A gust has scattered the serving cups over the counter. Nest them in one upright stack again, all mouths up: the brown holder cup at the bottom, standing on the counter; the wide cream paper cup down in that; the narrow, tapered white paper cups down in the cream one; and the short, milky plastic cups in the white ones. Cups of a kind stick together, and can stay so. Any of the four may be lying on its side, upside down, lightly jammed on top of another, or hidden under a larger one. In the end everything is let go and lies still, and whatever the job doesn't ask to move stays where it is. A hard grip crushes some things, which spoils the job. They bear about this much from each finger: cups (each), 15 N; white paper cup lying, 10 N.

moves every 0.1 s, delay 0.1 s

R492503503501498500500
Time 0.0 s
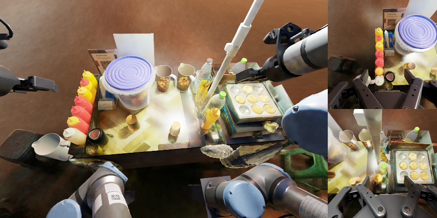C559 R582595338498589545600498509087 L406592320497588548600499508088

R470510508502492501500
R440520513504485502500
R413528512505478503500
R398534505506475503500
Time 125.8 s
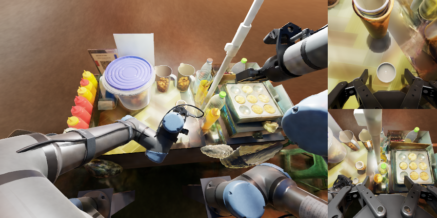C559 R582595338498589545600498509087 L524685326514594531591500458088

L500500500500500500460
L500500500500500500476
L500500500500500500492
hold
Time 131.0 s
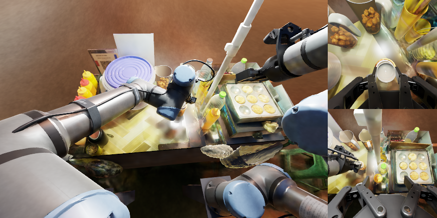C559 R582595338498589545600498509087 L533659358515594531591500458047

L500507500
L500506500
L500506499
L499505499
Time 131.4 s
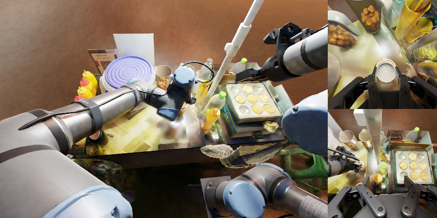C559 R582595338498589545600498509087 L533661358515594531591500458047

L499505499
L500504500501500500500
L500505500
L500504500
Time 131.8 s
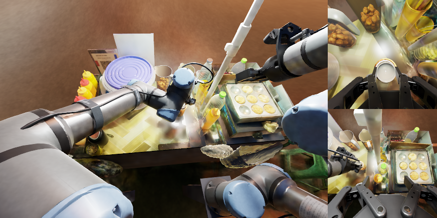C559 R582595338498589545600498509087 L532662358515594532591500458047

L500504499
L500504499
L500505499
L500505499
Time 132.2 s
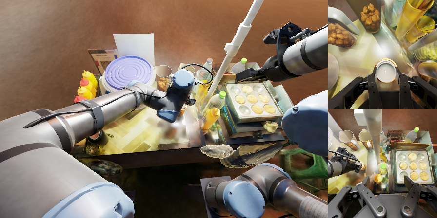C559 R582595338498589545600498509087 L532663358515594532591500458047

L500504499
L500504499
L500504499
L500504499
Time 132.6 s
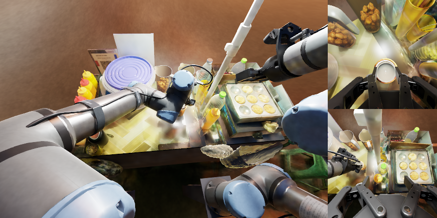C559 R582595338498589545600498509087 L532664358515594532591500458047

L500503499
L500503499
L500502499
hold
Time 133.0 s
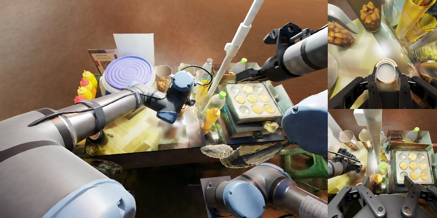C559 R582595338498589545600498509087 L532665358515594532591500458047

hold
hold
L500495499500500499540
L500490499500500499540
L500485499500500499540
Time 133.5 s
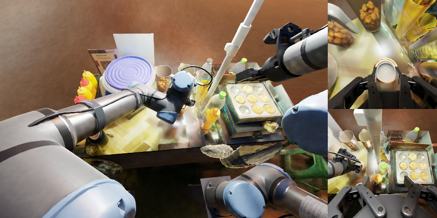C559 R582595338498589545600498509087 L532664357515594532591499458054

L499483500500500500527
L499482500501500500515
L499482500
L499483500
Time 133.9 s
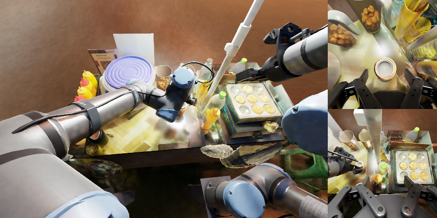C559 R582595338498589545600498509087 L532659357515594532591499458088

L500482499
L500482499
L500482499
L499483499
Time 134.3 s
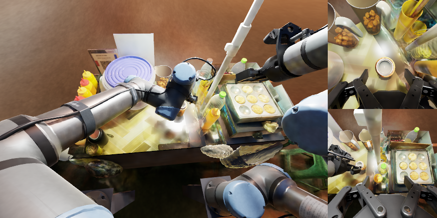C559 R582595338498589545600498509087 L532654356515594532591500458088

L499483499
L499483499
L499482499
L499482498
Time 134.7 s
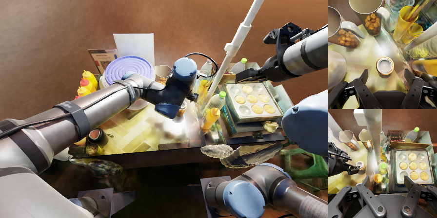C559 R582595338498589545600498509087 L531649356515594532591500458088

L499482498
L499483498
L499483499
L500488500
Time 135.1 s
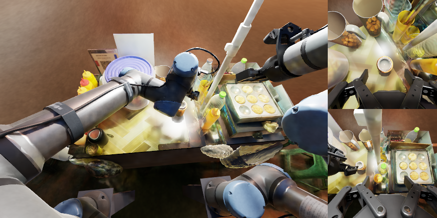C559 R582595338498589545600498509087 L531643355515594532591500458088

L500493500
L500497501
L500497500
L500498500
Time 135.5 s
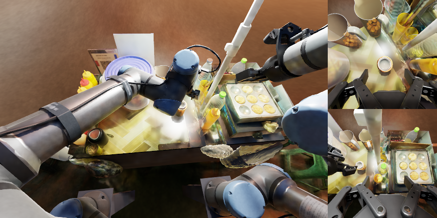C559 R582595338498589545600498509087 L531641354515593532591500458088

L500498500
hold
hold
hold
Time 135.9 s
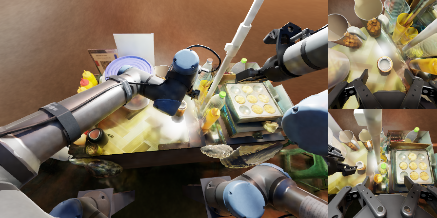C559 R582595338498589545600498509087 L531641354515593532591500458088

hold
hold
hold
hold
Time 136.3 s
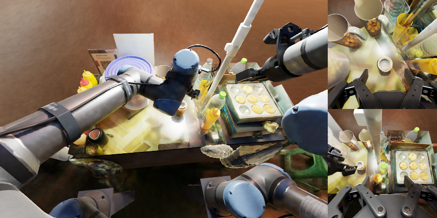C559 R582595338498589545600498509087 L531641354515593532591500458088

hold
hold
hold
hold
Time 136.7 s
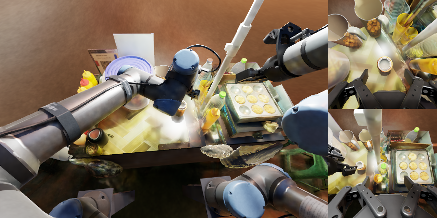C559 R582595338498589545600498509087 L531641354515593532591500458088

done
